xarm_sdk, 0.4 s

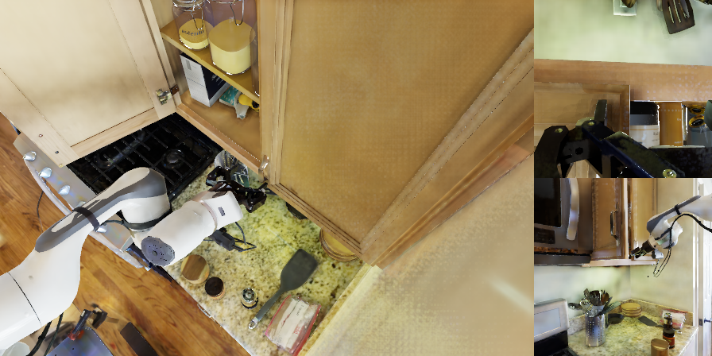R 757 -64 526, 87 13 -48, -15 99 0, 89. Camera 463 -385 1361, 34 31 -89, 68 -73 1
arm.set_servo_cartesian([757.2, -64.3, 525.5, -179.5, 61.2, -171.2])
arm.set_gripper_position(849)

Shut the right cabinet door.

arm.set_servo_cartesian([759.7, -63.1, 523.3, -179.7, 61.8, -172.2])
arm.set_gripper_position(846)
